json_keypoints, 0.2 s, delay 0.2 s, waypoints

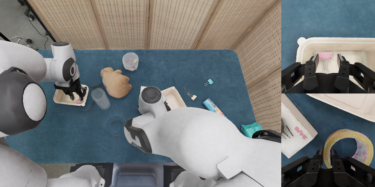R 329 -37 48, 0 -1 -100, -67 -74 0, 14. L 416 370 40, -42 6 -91, 6 100 3, 41. Camera 139 -8 856, 37 2 -93, 5 -100 0
{"right": {"points": [328.6, -36.2, 167.8, 340.5, -24.4, 47.8, 317.9, -49.4, 47.8]}, "left": {"points": [466.2, 363.0, 149.2, 417.9, 400.0, 41.4, 414.2, 339.4, 39.4]}}

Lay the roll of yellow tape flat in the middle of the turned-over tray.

{"right": {"points": [329.2, -36.4, 168.4, 335.5, -29.7, 48.3, 321.9, -44.6, 48.4]}, "left": {"points": [462.7, 361.9, 155.7, 414.5, 398.8, 47.8, 410.7, 338.5, 45.9]}}
